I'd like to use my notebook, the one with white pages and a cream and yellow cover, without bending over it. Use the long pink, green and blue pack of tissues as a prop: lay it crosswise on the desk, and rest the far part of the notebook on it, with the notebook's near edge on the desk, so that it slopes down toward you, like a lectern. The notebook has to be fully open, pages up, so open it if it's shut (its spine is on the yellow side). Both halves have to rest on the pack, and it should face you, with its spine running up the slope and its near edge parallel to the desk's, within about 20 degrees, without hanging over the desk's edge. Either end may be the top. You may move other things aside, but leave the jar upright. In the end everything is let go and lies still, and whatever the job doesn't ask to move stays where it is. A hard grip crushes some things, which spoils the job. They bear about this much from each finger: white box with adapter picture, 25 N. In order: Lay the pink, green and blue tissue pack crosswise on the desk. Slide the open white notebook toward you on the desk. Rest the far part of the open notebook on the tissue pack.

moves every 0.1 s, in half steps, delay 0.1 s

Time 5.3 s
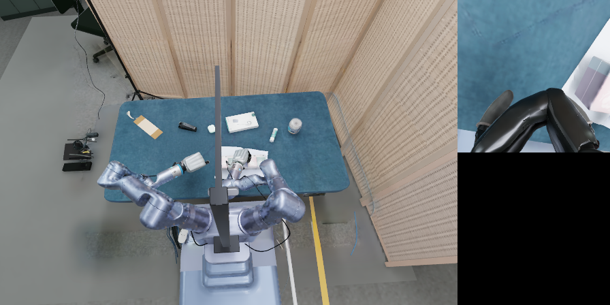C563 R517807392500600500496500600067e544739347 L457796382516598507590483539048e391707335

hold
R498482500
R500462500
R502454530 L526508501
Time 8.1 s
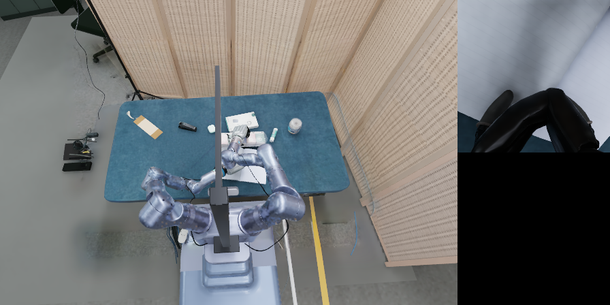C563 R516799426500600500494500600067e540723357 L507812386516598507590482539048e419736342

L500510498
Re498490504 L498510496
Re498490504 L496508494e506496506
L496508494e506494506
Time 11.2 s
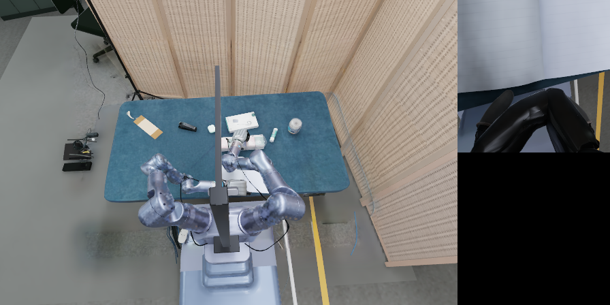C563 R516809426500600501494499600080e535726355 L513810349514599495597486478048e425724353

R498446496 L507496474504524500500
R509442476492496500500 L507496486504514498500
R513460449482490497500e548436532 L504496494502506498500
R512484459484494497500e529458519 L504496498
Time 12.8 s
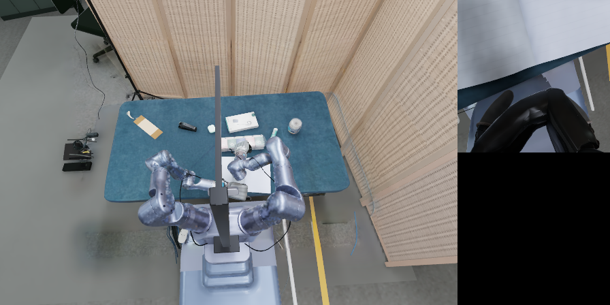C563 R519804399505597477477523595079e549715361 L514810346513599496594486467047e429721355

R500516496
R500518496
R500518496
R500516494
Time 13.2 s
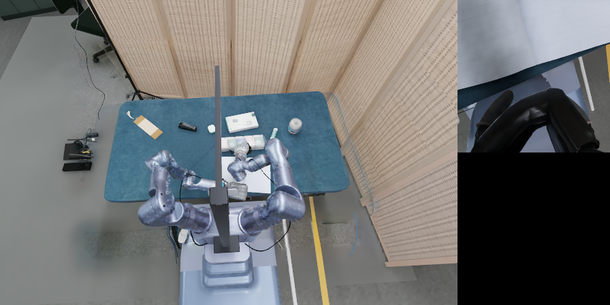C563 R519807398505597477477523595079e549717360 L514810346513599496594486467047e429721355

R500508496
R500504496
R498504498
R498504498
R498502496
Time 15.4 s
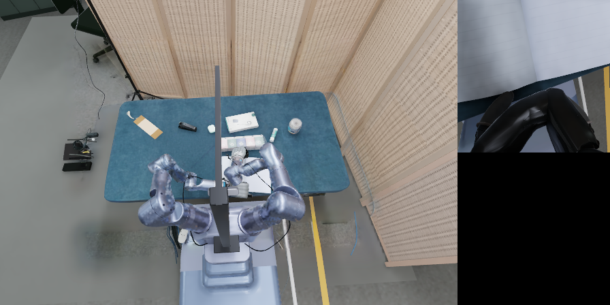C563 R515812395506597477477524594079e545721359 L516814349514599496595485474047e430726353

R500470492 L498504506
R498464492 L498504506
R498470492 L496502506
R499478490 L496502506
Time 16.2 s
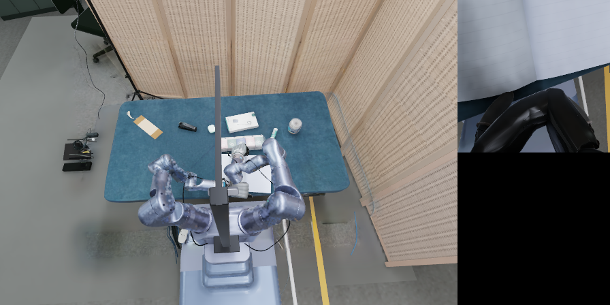C563 R515803395506597478478523595079e546716361 L516815349514599496595485474047e431726353

R499490488
R499490488
R499490488
R499496490
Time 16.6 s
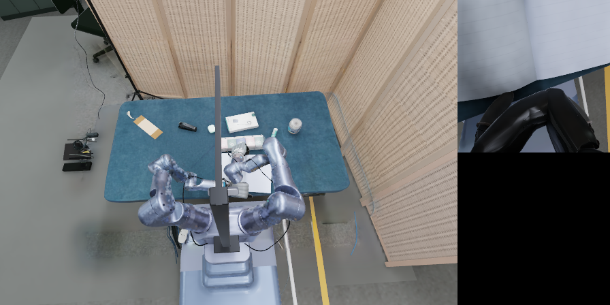C563 R515800394506597478478523595079e546714361 L516815349514599496595485474047e431726353

R499502490
R499504490
R499504490
R499504490
R499504490
R498504492
R498504492
R498504492
R498504492
R498504492
R498504492
R498504492
R498498494 L500500506
R496490496 L499500510
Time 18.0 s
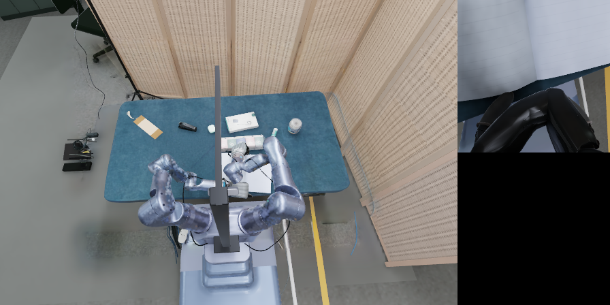C563 R515799394506597478478523595079e546713361 L516815349514599495595485474047e431726353

R494486504 L501500520500498500500
R493486512498496500500 L503500528502496500500
R491492522 L502500536502496500500
R491494530498496500500 L504498544500494500500
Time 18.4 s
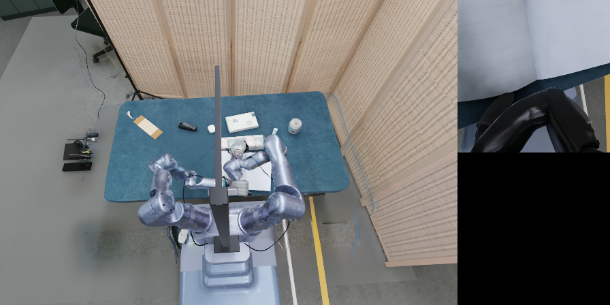C563 R514796397507597478476524594079e547711362 L516815354514599495596485476047e432726353

R488498535498494502500 L503498550502494500500
R488502539498494502500 L505498552502494500500
R488504541498494502500 L505498552502492500500
R488504541496494500500 L505496552504492500500
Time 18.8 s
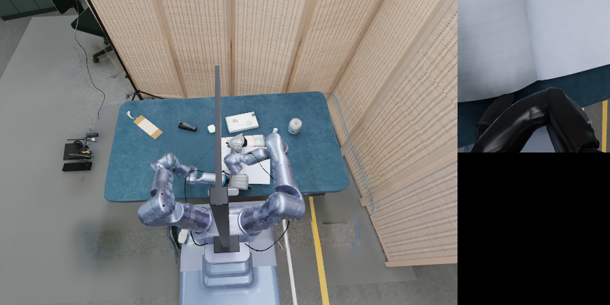C563 R513795406508597478472523593079e547709363 L516815363513599496597486480047e434725354

R488508537 L506496548502494498500
R488512535498496502500 L508496546500494498500
R489516527 L508496536
R489518521498496502500 L507496528502498498500
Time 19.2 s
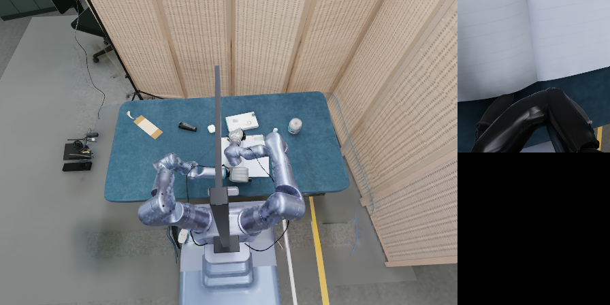C563 R511796415508597478470523592079e547708363 L516815372513599496598486485047e436725354

R491518514 L505496520
R494518506496496500500 L505498512
R496518500 L504498504
R496518496 L504496502
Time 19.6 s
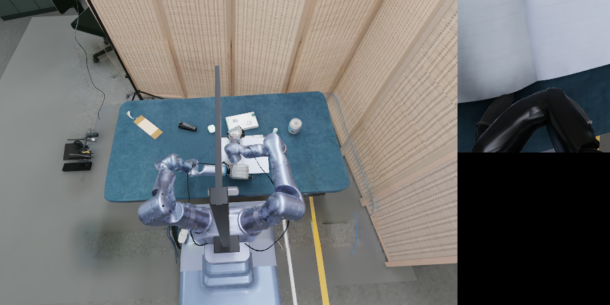C563 R510798419508597478468523592079e546710362 L517815375514599497598486485047e437726354

R498514500 L502498492
R498510506 L503498484
R497502512 L503492476
R497492520 L506490468
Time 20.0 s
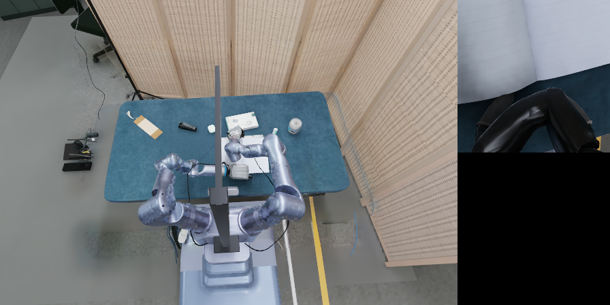C563 R510800419509597476468526591079e546709362 L517815375514599499598486486047e435724354

R505460520 L496464466496500500500
R513428517504502500500 L482440465496498500500
R542410510504508500500 L457422476496488498500e410442505
R566410501504510498500 L439420481496480498500
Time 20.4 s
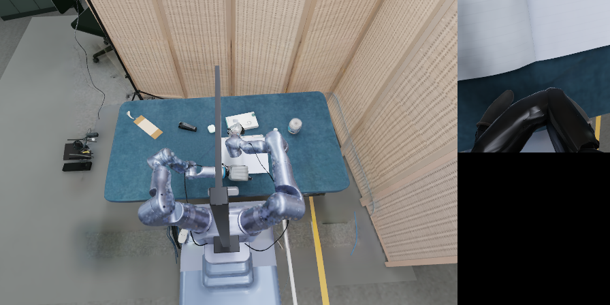C563 R513787420508597475469526591079e551701363 L511803370514599500599486491047e423716355

R582414498504512498500 L427420480496476500500
R584414496504514498500 L427420480496476500500
R574422498502512500500 L435428481494478498500
R566428499502510500500 L443436483496480498500
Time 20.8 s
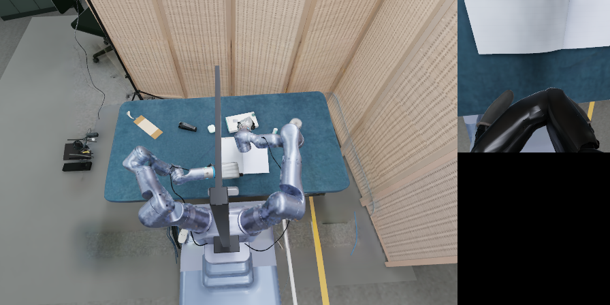C563 R526774418506597475475526593079e560691362 L499790368513599501599487505047e408708351

R540458502502508498500 L471462489498490498500
R518482507 L494484492
R504496504 L506492492
R504494506 L508492490
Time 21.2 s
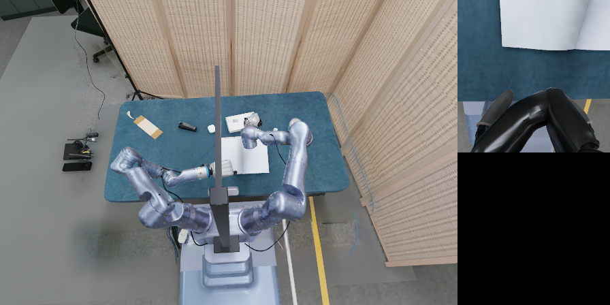C563 R530769417506597475478526594079e565686361 L494786367513599502599487511047e402703348

R504494506 L508494490
R504496506 L506496492
R502496506 L504496496
R502496504 L504498496
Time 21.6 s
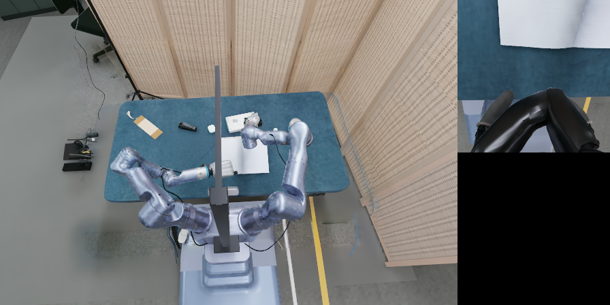C563 R531769418506597475478526594079e565686361 L495785366514599501599486510047e402703348

hold
hold
hold
hold
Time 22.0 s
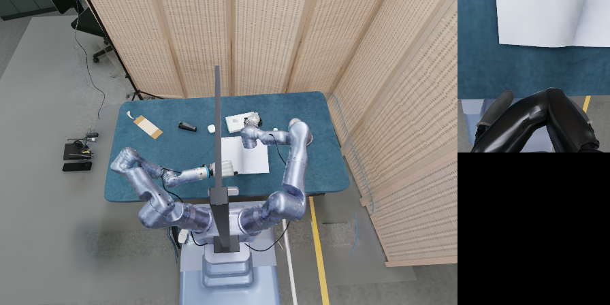C563 R531769418506597475478525594079e564686361 L495785366514599501599486510047e402704348

hold
hold
hold
hold
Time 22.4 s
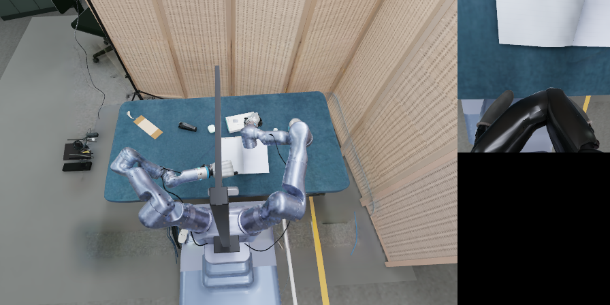C563 R531769418506597475478525594079e564686361 L495785366514599501599486510047e402704348

hold
hold
hold
hold
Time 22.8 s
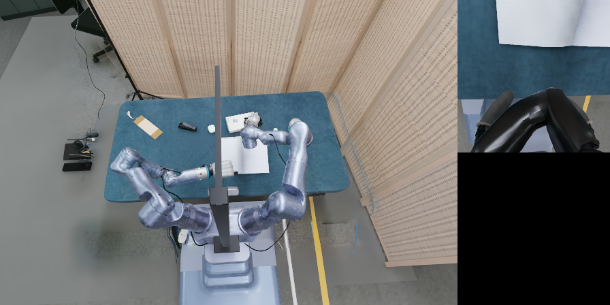C563 R531769418506597475478525594079e564686361 L495785366514599501599486510047e402704348

hold
hold
hold
hold
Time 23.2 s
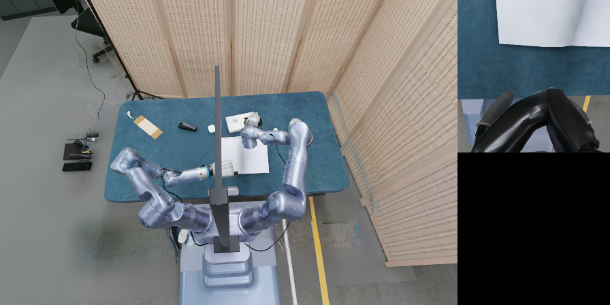C563 R531769418506597475478525594079e564686361 L495785366514599501599486510047e402704348

done
